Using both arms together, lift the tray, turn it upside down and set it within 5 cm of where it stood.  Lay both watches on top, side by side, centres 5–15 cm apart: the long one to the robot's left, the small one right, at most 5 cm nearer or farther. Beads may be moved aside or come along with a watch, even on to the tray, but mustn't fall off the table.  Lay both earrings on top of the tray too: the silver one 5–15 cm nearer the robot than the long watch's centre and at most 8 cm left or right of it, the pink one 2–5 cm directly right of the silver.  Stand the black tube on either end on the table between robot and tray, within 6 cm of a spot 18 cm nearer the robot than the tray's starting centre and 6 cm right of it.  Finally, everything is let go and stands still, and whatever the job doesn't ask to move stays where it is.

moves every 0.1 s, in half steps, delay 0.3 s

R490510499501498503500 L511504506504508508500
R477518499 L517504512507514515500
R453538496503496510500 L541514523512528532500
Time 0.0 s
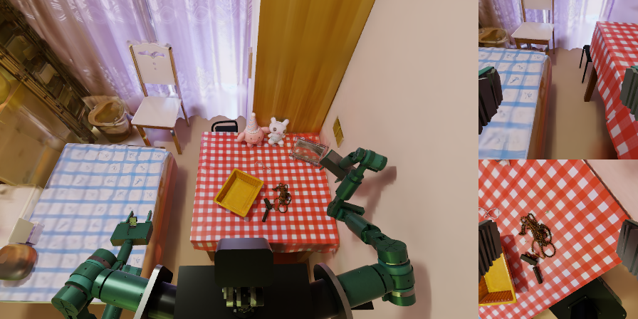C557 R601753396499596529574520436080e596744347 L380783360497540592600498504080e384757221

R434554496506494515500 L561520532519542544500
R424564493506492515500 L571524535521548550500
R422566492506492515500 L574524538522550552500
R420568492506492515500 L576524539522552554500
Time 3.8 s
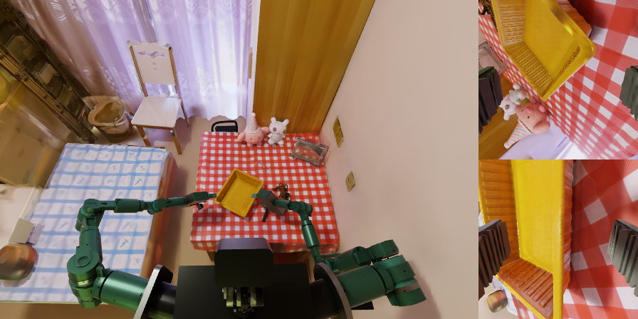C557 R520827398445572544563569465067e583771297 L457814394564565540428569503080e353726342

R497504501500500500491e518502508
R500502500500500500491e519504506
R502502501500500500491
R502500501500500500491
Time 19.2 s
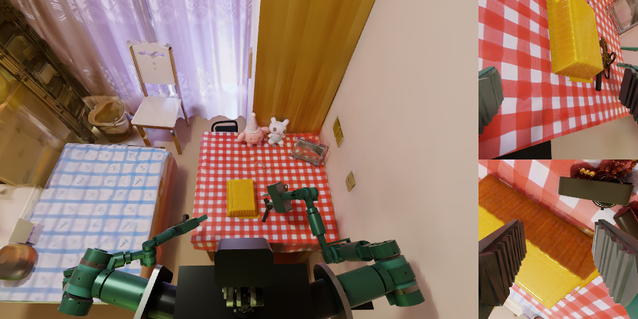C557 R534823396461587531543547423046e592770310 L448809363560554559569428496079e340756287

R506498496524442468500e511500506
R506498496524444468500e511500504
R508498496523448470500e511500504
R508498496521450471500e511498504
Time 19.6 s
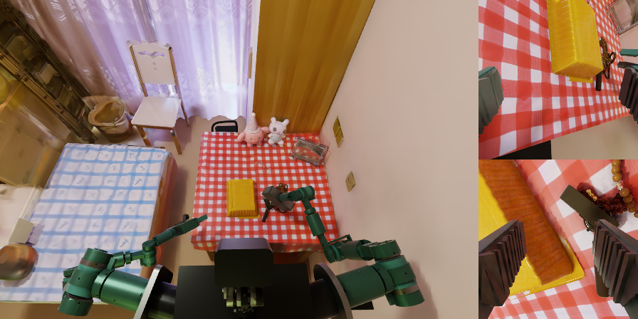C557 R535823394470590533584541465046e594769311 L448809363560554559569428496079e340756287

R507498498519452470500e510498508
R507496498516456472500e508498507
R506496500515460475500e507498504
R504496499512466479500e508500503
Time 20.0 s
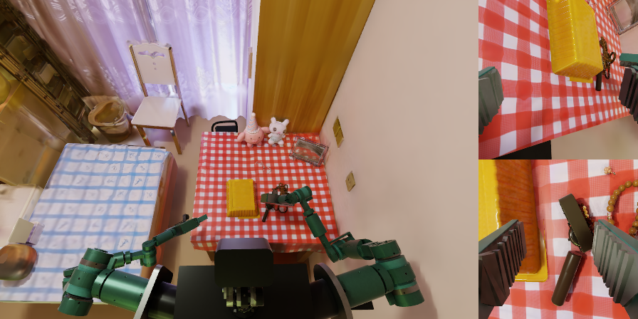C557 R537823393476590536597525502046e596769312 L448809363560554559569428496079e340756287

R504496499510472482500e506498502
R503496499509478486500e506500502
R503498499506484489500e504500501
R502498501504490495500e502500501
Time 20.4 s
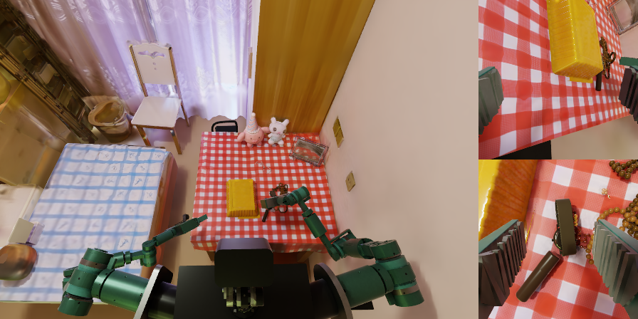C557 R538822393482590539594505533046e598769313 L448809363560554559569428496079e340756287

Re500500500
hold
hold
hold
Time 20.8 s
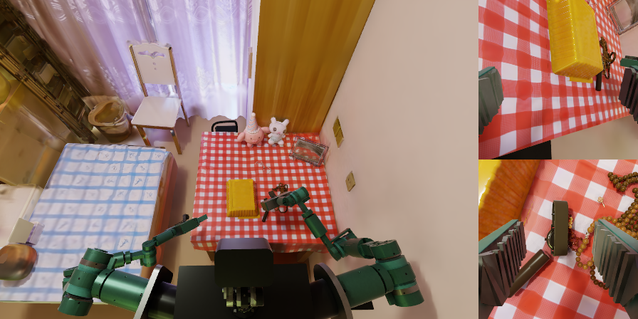C557 R539821393483590541591499541046e599769313 L448809363560554559569428496079e340756287

hold
R499510504499500497500
R498522506
R499538508499504496495
R498546512499506496495
R496546511499504497492
R496544511501502498492
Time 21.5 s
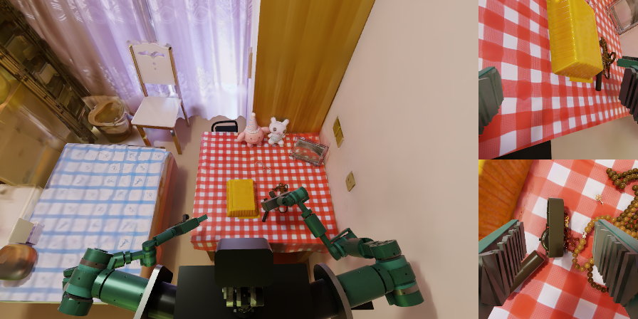C557 R540827395486590540592497540044e598768314 L448809363560554559569428496079e340756287

R497538509501500498495
R497532509
R497522508500500500495
R499516504500500500495
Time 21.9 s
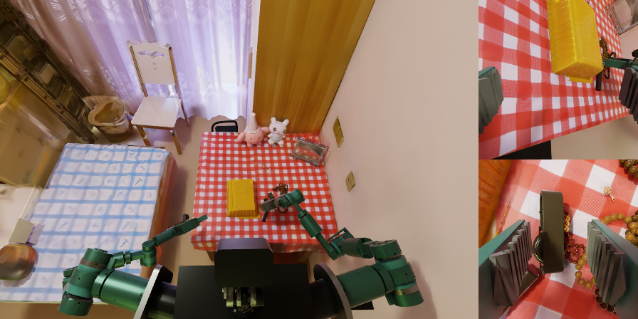C557 R539835396488591540592495538037e595768314 L448809363560554559569428496079e340756287

R499508502500500500492
R500502500500500500492
R500500500500500500492
R500500500500500500492
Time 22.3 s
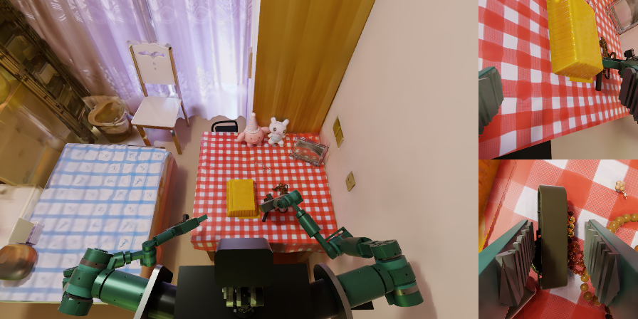C557 R539840397488591540592495538032e594767314 L448809363560554559569428496079e340756287

R499500502500500500492
R499500502500500500492
R500500500500500500492
R500500500500500500492
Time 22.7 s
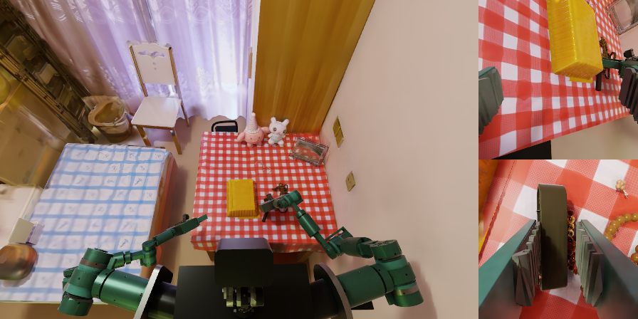C557 R539840397488591540592495538022e594767314 L448809363560554559569428496079e340756287

R500500500500500500495
R500488500500500500495
R500478500500500500506
R497452501
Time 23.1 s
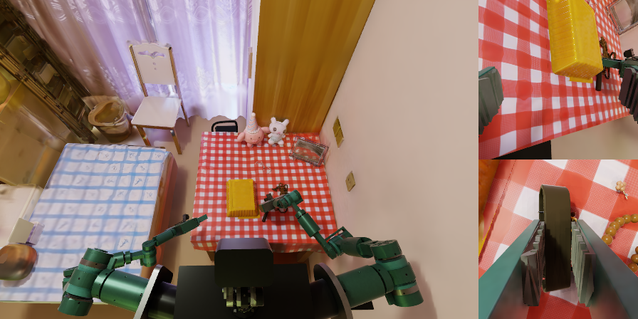C557 R539840398488591540592495538017e594767315 L448809363560554559569428496079e340756287

R493430502
R455424508500490500500
R421428513500480500500
R395434517499476502500
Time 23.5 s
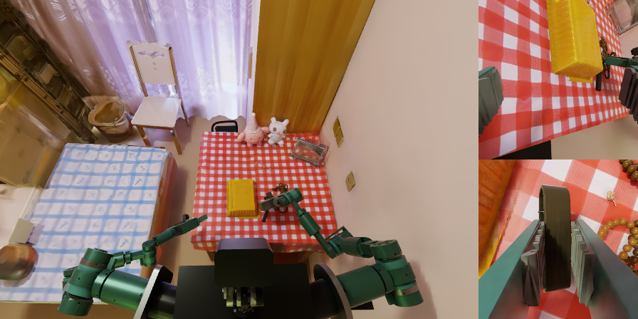C557 R538832398488591540592495538017e593766316 L448809363560554559569428496079e340756287

R388444519499474502500
R382456519502474501500
R382468519502474501500
R389482517499474502500
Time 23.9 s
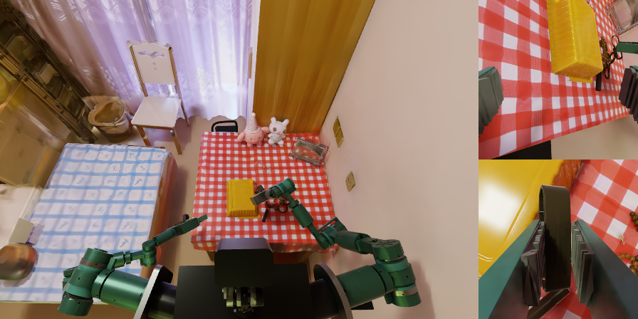C557 R519817401482591537585495553017e582758325 L448809363560554559569428496079e340756287

R401490517500478500500
R430492512500486500500
R453490507499490502500e474456525
R480498504e494476517
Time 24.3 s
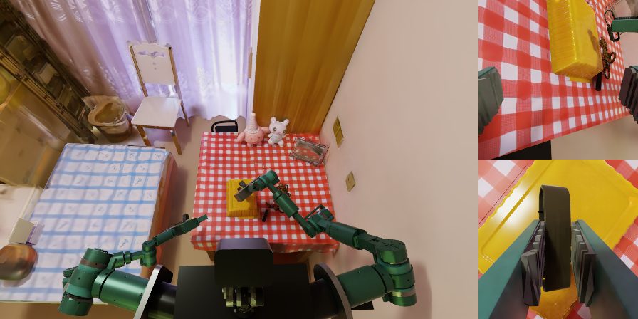C557 R498814404476591534575495566017e570748332 L448809363560554559569428496079e340756287

R497498503
hold
hold
hold
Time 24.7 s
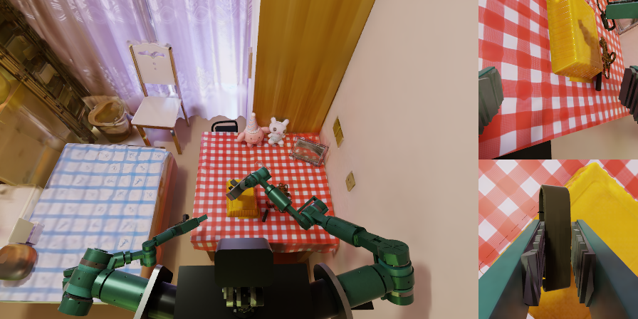C557 R489813405473591532570496571017e563739336 L447809363560554559569428496079e340756287

hold
R501508503
R501516504
R502528505
R504536508
R502534505
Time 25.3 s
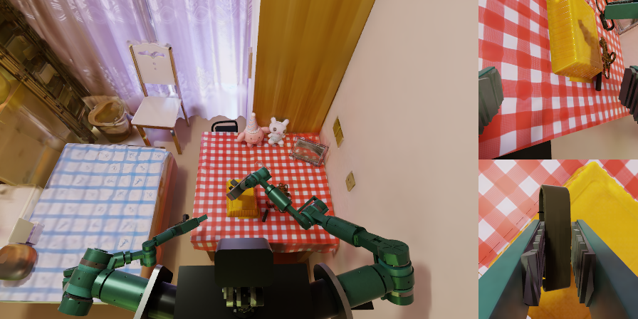C557 R490814405473591532570496571017e563739336 L447809363560554559569428496079e340756287

R499526502
R498516499
R500510500
R500504500502500501519
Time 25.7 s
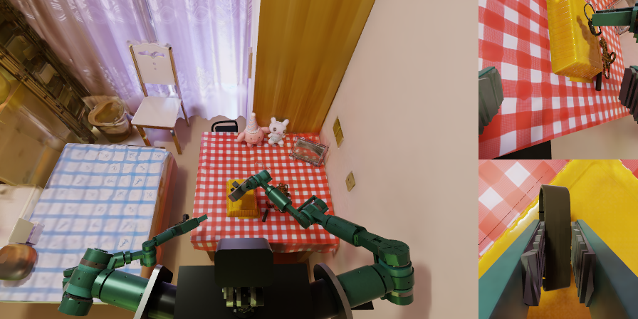C557 R491822407474591531571496571017e562738337 L447809363560554559569428496079e340756287

R500500500502500501519
R500500500500500500512e503492510
Re502488511
hold
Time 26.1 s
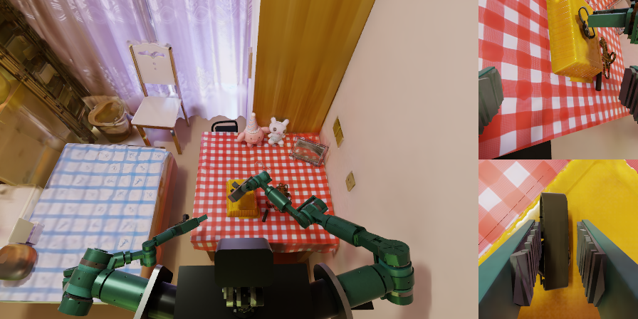C557 R490822407473590533570496571035e562737337 L447809363560554559569428496079e340756287

hold
hold
hold
hold
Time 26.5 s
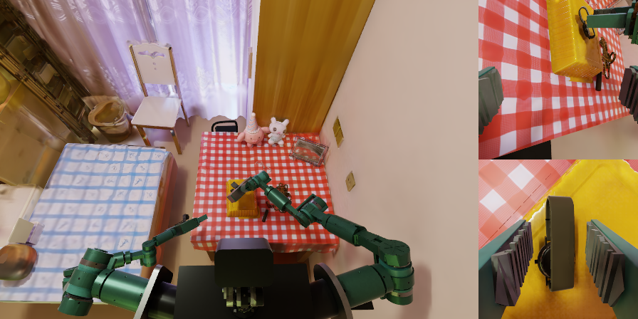C557 R490822406473591532570496571036e562736338 L447809363560554559569428496079e340756287

hold
hold
hold
R503488499
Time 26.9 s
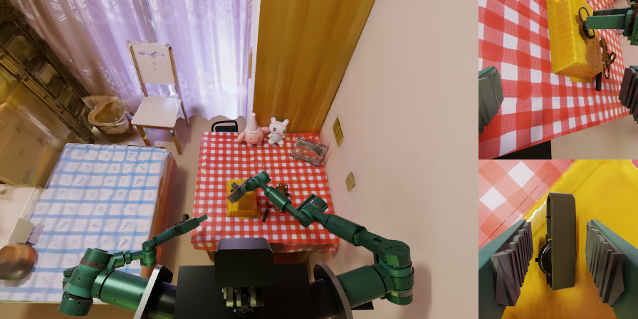C557 R490823406473591532570496571036e562737338 L447809363560554559569428496079e340756287

R504476495
R518462491498508499500
R530452487496516499500
R555470494489542501513
R578492499482566504513
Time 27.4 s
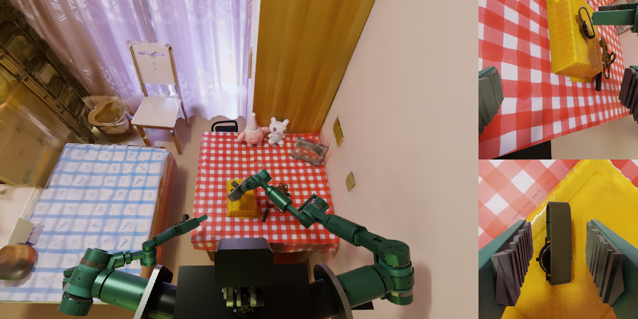C557 R490818406473591533571496570036e564739337 L447809363560554559569428496079e340756287

R592502502482576504517e527518501
R597504502482580502511e525514502
R597506502487582502507
R594508503489582502500
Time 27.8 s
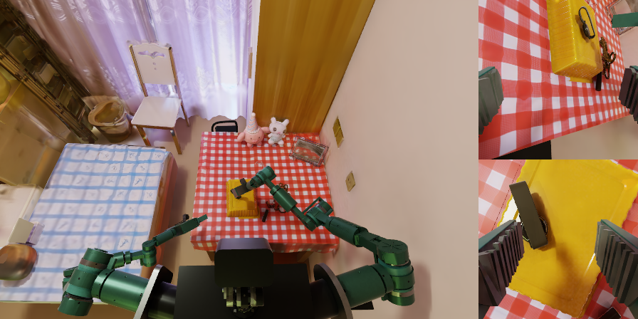C557 R503813405483593531592504539052e570744336 L447809363560554559569428496079e340756287

R595512501491582501500
R595510501496584501500
R595512501498584499500
R594516503501584498500
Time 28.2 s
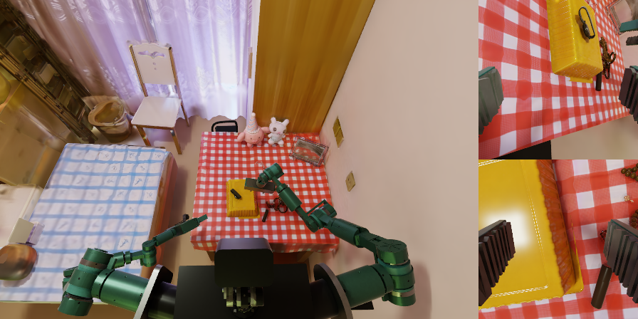C557 R523814405499596527597507477062e573747335 L447809363560554559569428496079e340756287

R594516503505584498500
R595518501508582496500
R583518499508572496500
R571514501506562496500
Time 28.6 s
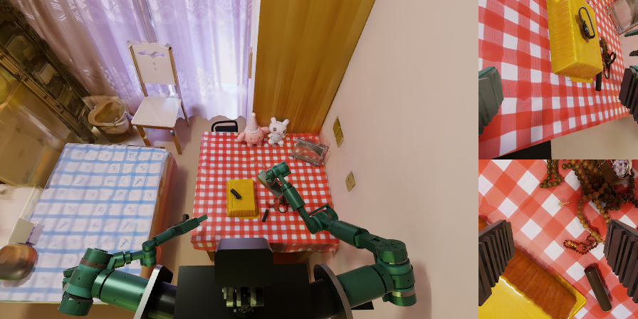C557 R546817406517596521557508418062e574749334 L447809363560554559569428496079e340756287

R549510500504542495500e510494514
R529504502503524497500
R513502500503510499500
hold
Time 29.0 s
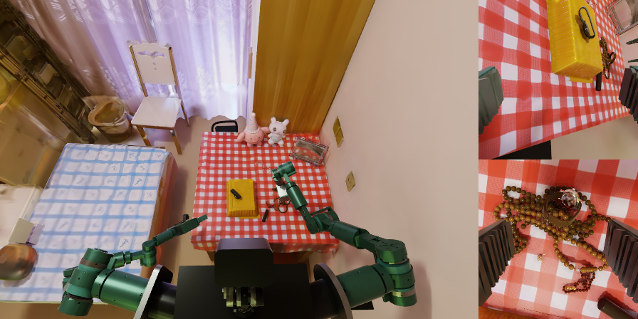C557 R560821406528595515518511402062e574749334 L447809363560554559569428496079e340756287

hold
hold
hold
R504510501
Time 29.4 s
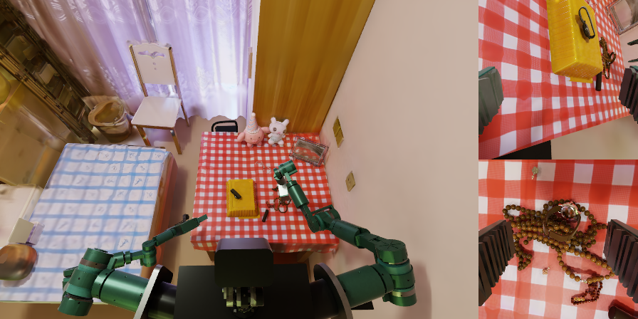C557 R563821406530594515511512401062e576748336 L447809363560554559569428496079e340756287

R505520504
R507536504
R509548505
R509548505
R508544507
R507538504
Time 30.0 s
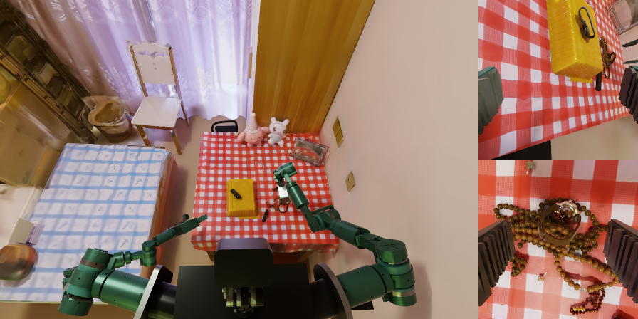C557 R564827406530594514511512401062e576748336 L447809363560554559569428496079e340756287

R507534504
R505524504500500500495
R503514503500500500495
R501506503500500500493
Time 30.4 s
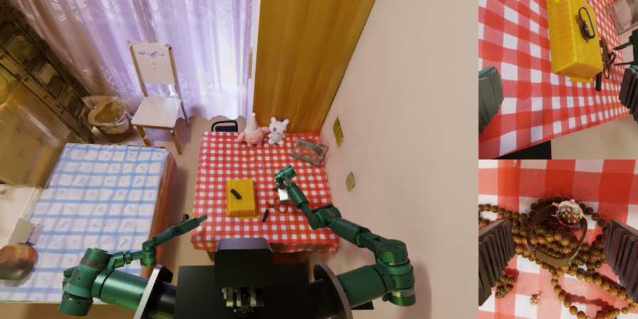C557 R565836407530594514511511401062e576746338 L447809363560554559569428496079e340756287

R500502500500500500493
R500500500500500500493
R500500500500500500493
R500500500500500500493
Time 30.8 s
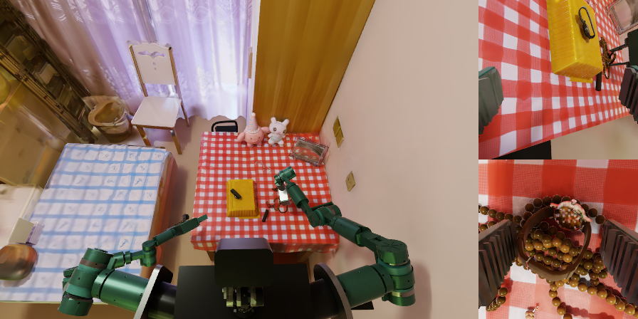C557 R566839408530594514511511401054e576745340 L447809363560554559569428496079e340756287

R500500500500500500493
R500500500500500500493
R500500500500500500495
R500500500500500500493
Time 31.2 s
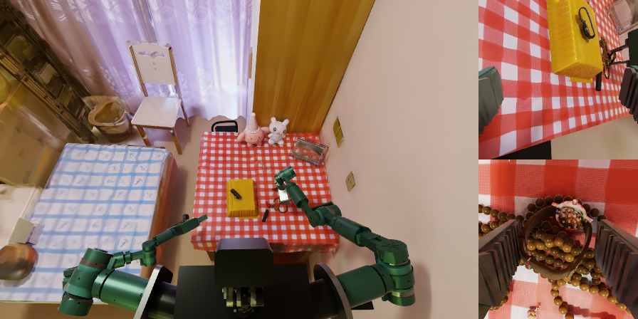C557 R566839408530594514511511401048e576745340 L447809363560554559569428496079e340756287

R500500500500500500507
R500490500
R500480500
R500454500
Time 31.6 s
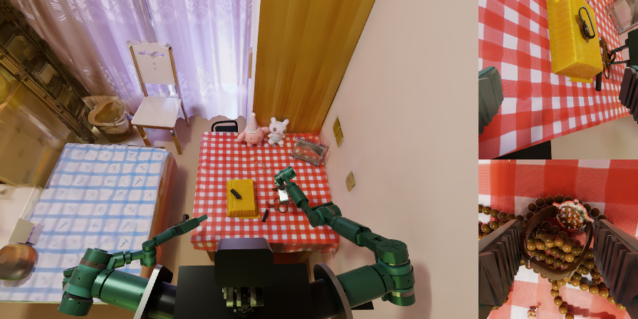C557 R566839408530594514511511401046e576745339 L447809363560554559569428496079e340756287

R498432499
R477430500500478500500
R453434503500456500500
R426448500500434500500
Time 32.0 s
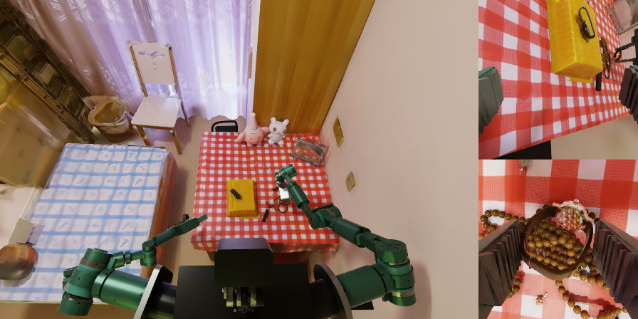C557 R566831408530594514510512401046e577747338 L447809363560554559569428496079e340756287

R407456506500418500500
R401466504500414500500
R401472506500414500500
R401480506500414500500
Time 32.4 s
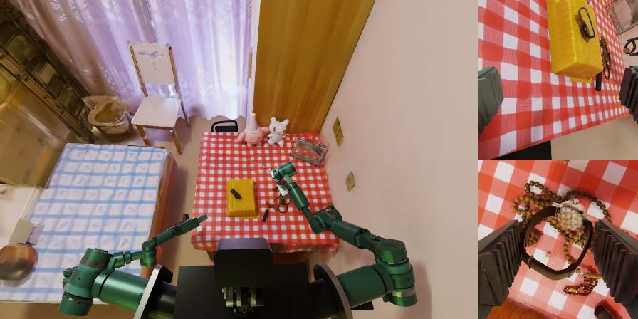C557 R555818410523594525547512413046e578750335 L447809363560554559569428496079e340756287

R401486506501414503500
R401496506501414503500
R401504506500414500500
R411506506500424500500
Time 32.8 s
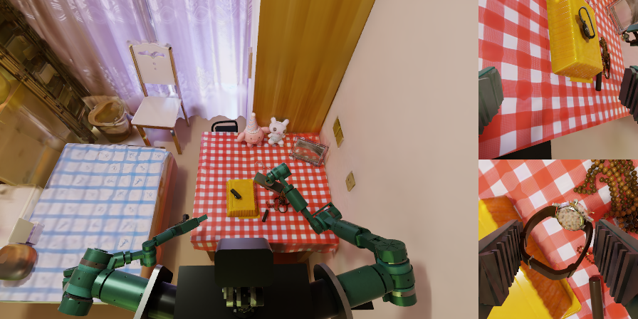C557 R533813410502594533591511461046e578749336 L447809363560554559569428496079e340756287

R424508506501436503500
R446506503501456503500
R468502502500474500500
R485500501500488500500
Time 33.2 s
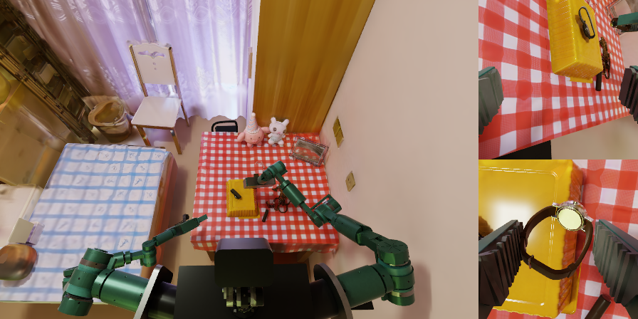C557 R513815412481594528596511526046e577743341 L447809363560554559569428496079e340756287

R493498502
hold
hold
hold
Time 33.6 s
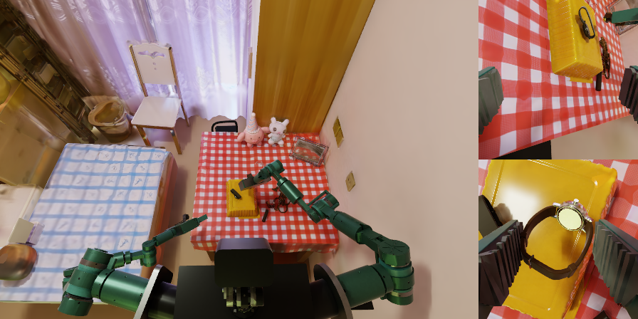C557 R509816412478594526592511537046e574739343 L447809363560554559569428496079e340756287

hold
R500508500
R497518501
R497526501
R497530501
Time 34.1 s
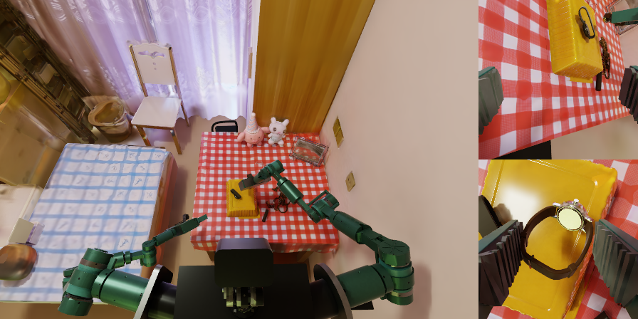C557 R508816412478594526592511537046e574739343 L447809363560554559569428496079e340756287

R498522499
R498512499
R500506500500500500514
R500502500500500500512
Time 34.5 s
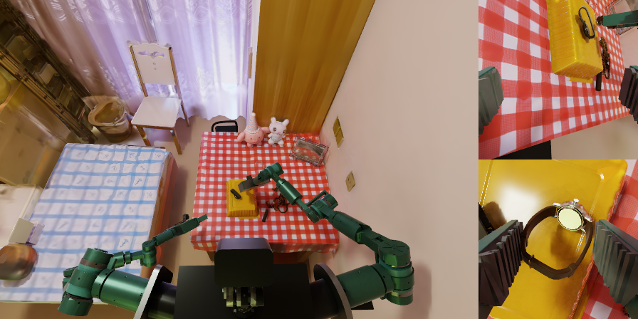C557 R508821412478594526592512536046e573739343 L447809363560554559569428496079e340756287

R500500500500500500506
hold
hold
hold
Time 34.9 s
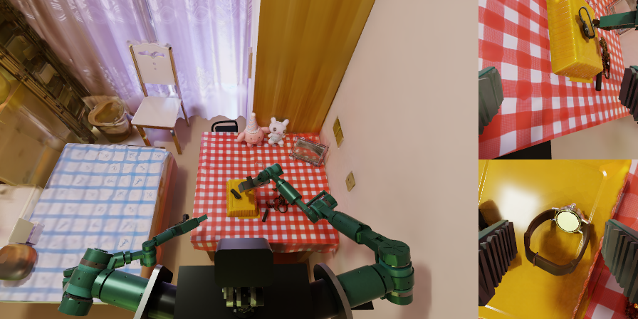C557 R508822412478594526592512536059e572739342 L447809363560554559569428496079e340756287

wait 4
R501488498
R503476497
R511454493
R518440489498504499500
R549464498494524498495
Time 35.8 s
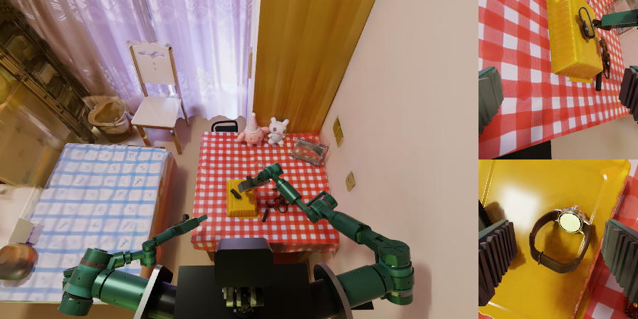C557 R506818412477594526592512537059e573739342 L447809363560554559569428496079e340756287

R580494506492542497495
R609518510491554495493
R618526513489562494493
R624530515491566495493
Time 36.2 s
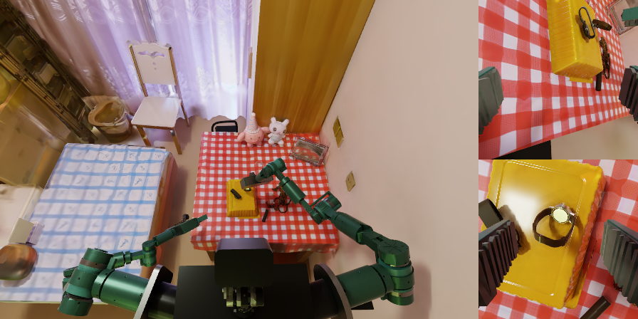C557 R514811411481595526596513525056e578742342 L447809363560554559569428496079e340756287

R622532514493566496495
R622538514496564494500
R622538514498564493500
R622540514500566494500
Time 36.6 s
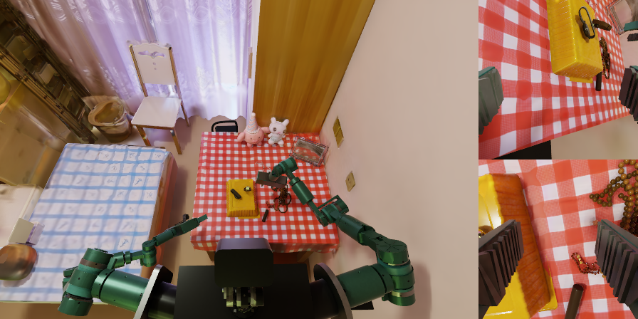C557 R538816414496597525597510478049e586747341 L447809363560554559569428496079e340756287

R622542514503566492500
R606540511504556493500
R592534510504548493500
R561524506503532497500
